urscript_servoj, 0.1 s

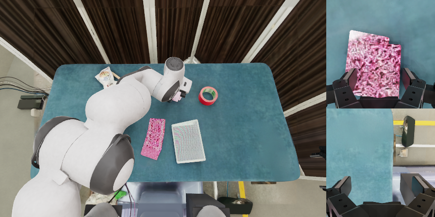R joints -17 -38 -28 -147 -19 111 12, 236 -527 304, -2 -1 -100, -100 -1 2, 85. L joints -18 46 -9 -93 11 142 31, 635 -67 21, 8 -3 -100, -94 33 -8, 64. Camera 239 -22 846, 35 1 -94, 2 -100 0
servoj([-0.2982, -0.6647, -0.4939, -2.5735, -0.3401, 1.9408, 0.2096]) # right
rq_move(0) # right
servoj([-0.3228, 0.7994, -0.1627, -1.6176, 0.1998, 2.4825, 0.5370]) # left
rq_move(64) # left

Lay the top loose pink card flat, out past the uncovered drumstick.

servoj([-0.3222, 0.8108, -0.1630, -1.6160, 0.2010, 2.4907, 0.5378]) # left
rq_move(63) # left
